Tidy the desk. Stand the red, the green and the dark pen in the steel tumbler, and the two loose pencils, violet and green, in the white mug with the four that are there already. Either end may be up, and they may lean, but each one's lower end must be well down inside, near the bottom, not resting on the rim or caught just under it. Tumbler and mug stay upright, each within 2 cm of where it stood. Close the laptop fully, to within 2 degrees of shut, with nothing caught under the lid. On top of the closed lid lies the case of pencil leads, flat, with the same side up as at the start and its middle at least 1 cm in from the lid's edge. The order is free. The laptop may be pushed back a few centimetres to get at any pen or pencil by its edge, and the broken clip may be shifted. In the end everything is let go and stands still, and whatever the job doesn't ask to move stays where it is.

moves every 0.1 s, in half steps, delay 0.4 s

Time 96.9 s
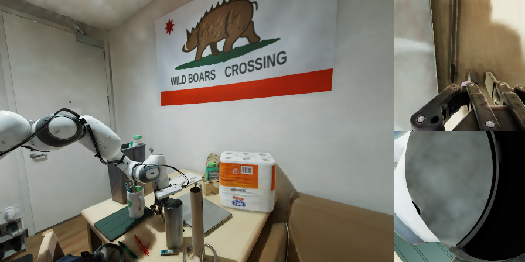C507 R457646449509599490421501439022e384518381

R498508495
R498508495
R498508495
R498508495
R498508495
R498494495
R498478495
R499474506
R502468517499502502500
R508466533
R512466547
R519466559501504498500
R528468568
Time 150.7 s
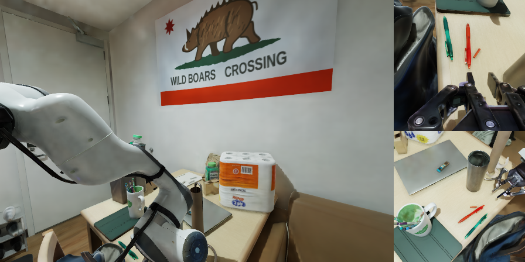C507 R461633387453561564572484568028e417502320

hold
R482510518500502500500
R465518534
R448526548
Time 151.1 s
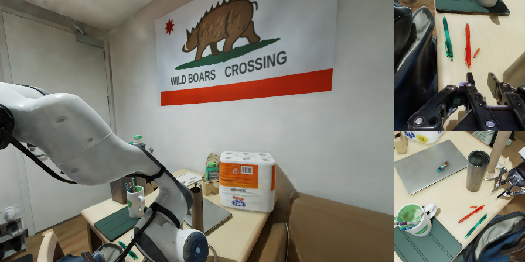C507 R461632387453561564572484568028e417502320

R443532554498506499500
R458528542497506496500
R461526536496506494500
R469522529498506495500
R476518524499506493500
R479524519499506493500
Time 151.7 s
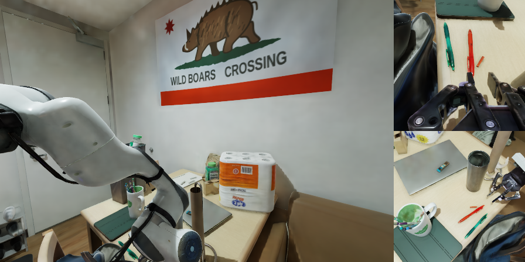C507 R454635394451559564572486568028e417503322

R483526516499506493500
R487524511499506493500
R491526509500504491500
R495526506500504491500
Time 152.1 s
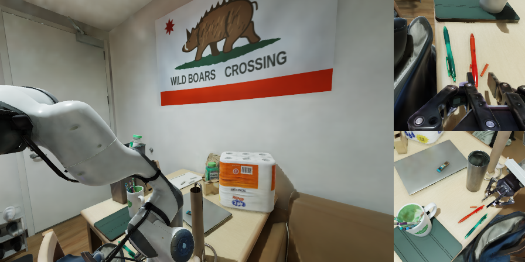C507 R450638397451559564573487568028e417503324

R495526504500504491500
R497522505500502491500
R497520505500502491500
R499518506500502491500
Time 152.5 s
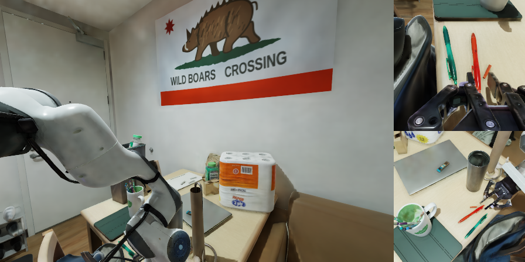C507 R449640398451559564573488567028e418504324

R502516505500502491500
R502518505502502492500
R504520506502502492500
R504518506502504492500
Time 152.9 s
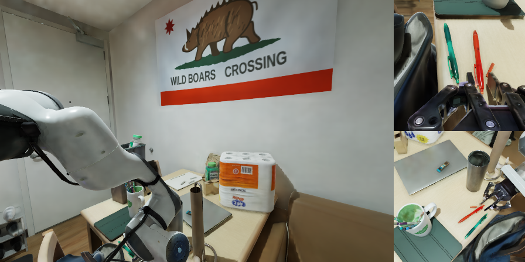C507 R448642398451560564573488567028e418505324

R506516505500504491500
R506514505500504491500
R506510505500502491500
R506510505500502491500
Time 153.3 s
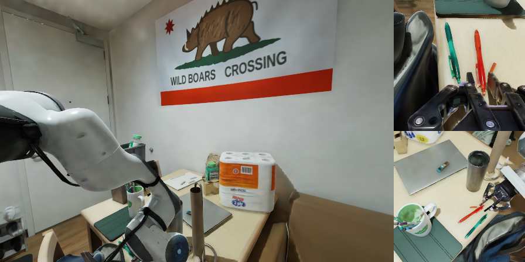C507 R447643398451559564573488567028e419506325

R506510505500502491500
R504508506502502492500
R499506502
R496504498
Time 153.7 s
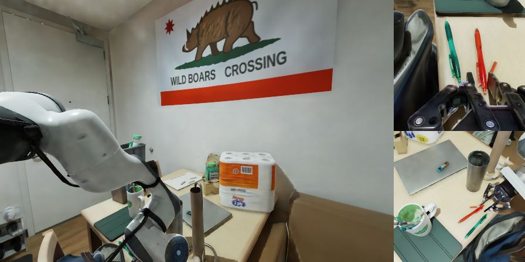C507 R448643398452560564573488567028e419506325

R494504495
R494504495
R495504493
R495504493
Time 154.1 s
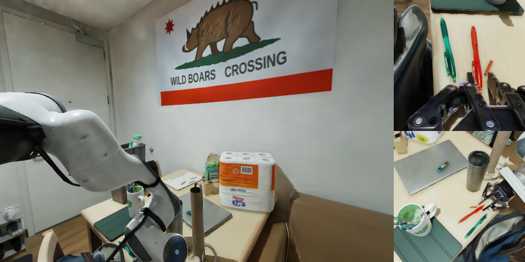C507 R449644400454560565574484566028e419506325

R495504493
R495504493
R495504493
R495504493497500501472
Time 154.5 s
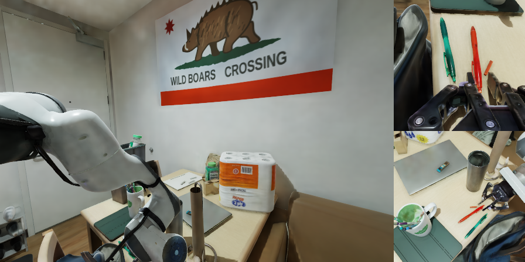C507 R449644400455560566574484566028e419506325

R494504495497500501472
R496504495497500501474
R501502498498500499485
R503500499498500499487
R503500499498500499487
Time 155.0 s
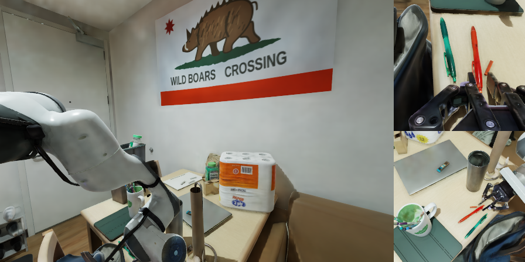C507 R448644399455561565574484566015e418506325

R508478497498500499487
R516456495
R518424487496500495490
R520394479490500493490
R512364468480504485490
R502346461469506477490
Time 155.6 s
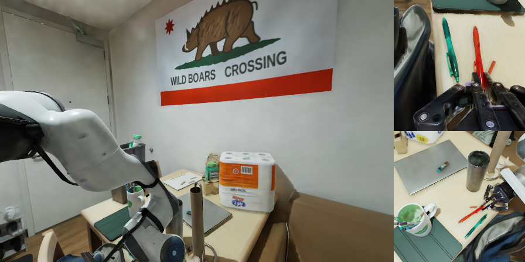C507 R448644399455561565574484566013e417504325

R496334460460506473490
R491328461455508470490
R493324470454508467490
R499326475454508467490
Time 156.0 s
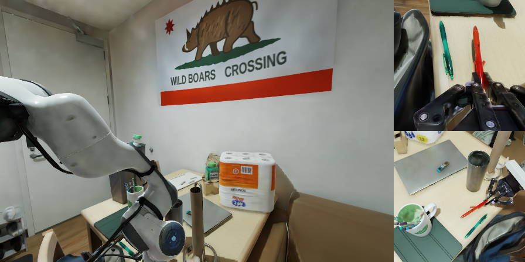C507 R453632395461568562574482565013e408494325

R506328483454508467490
R514330489456508468490
R523334498456508468490
R529338504456508468490
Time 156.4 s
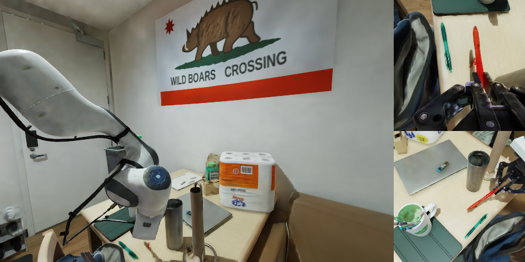C507 R454609392476585546572484567013e387478325

R536346509454510472490
R543352517453510474490
R554372521452512475490
R565390527452512475490
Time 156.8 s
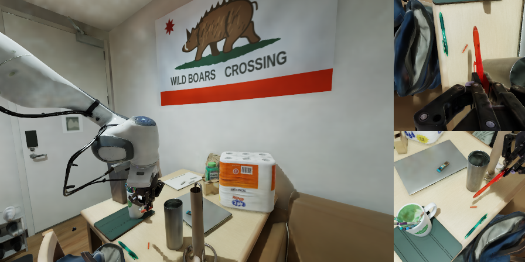C507 R458586392495596526570484570013e369471323

R575422530453514478490
R580450532458514481490
R579470530463516485490
R573488524470516489490
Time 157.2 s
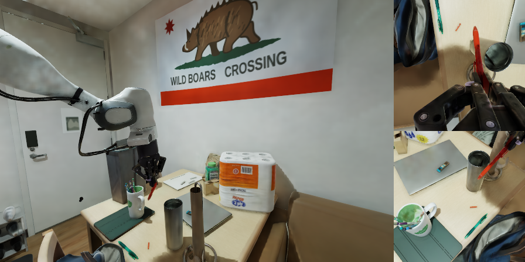C507 R463566396512599505568488572013e364470324

R565494518475516492490
R556494513479516493490
R547492509482514495490
R542488506484514496490
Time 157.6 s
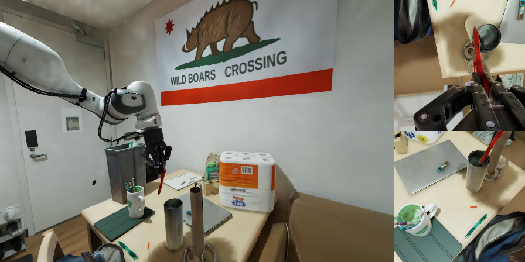C507 R471561401523597487569494572013e370472328

R538486501485514494490
R536484500485514494490
R534486500485512494490
R533486497487512495490
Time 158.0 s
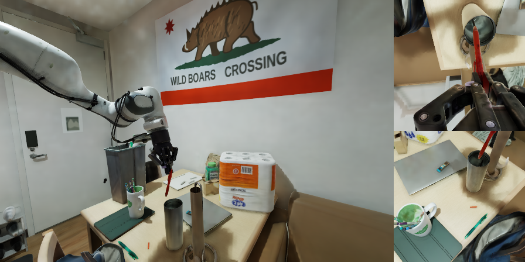C507 R476563404525595480570497571013e377475333

R528486494488512496490
R523484490490512497490
R521482486493512496490
R519480485493512496490
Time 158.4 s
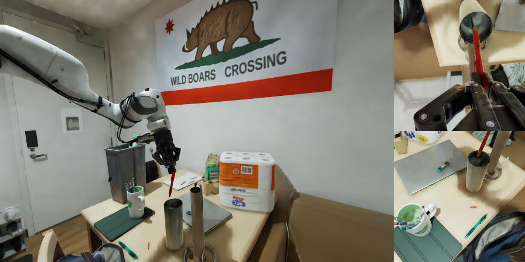C507 R479564406527593476570498571013e380477335

R517480484493512496490
R514484487494510499490
R509490491496508500490
R505496496
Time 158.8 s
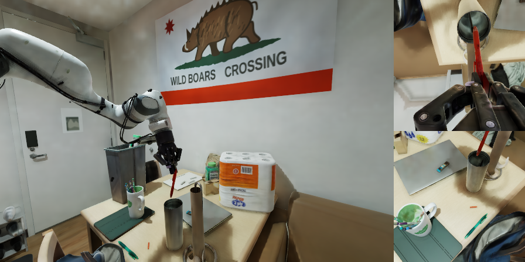C507 R480564406527593474571499570013e382478336

hold
hold
hold
hold
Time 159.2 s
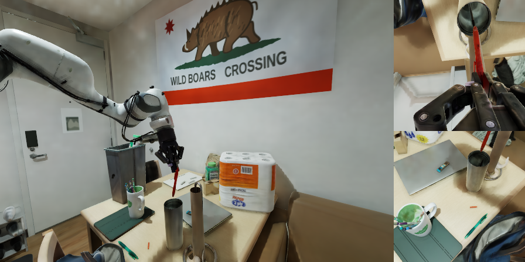C507 R482561404527592471574500567013e383479337

hold
hold
hold
R497528501
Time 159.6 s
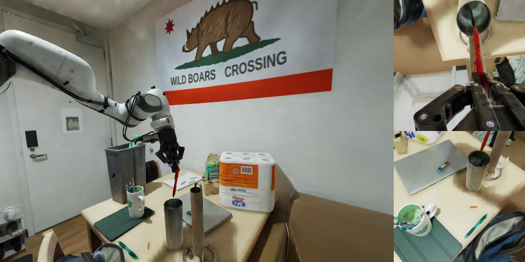C507 R482562405526592470574500567013e384479338

R495558504
R497558505
R498576508
R499586511
R500574509505496498490
R498580508505496498490
R498586508505498498490
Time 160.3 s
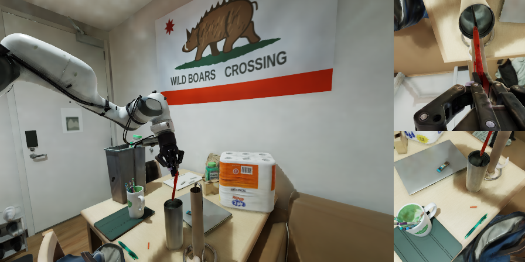C507 R481568405525592469575502566013e385480338

R500572504505498496490
R499580506
R499580506
R499570506
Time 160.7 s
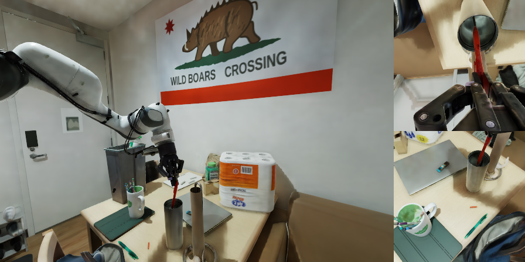C507 R480579406525592469574502567013e388482340

R500566504
R500558504
R501548503
R501542503
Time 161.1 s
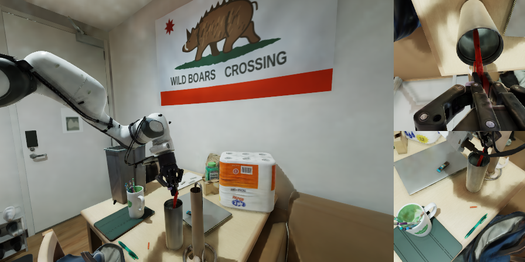C507 R480590407525592469574502567013e391484342

R501536503
R503532504
R503524504
R501524503
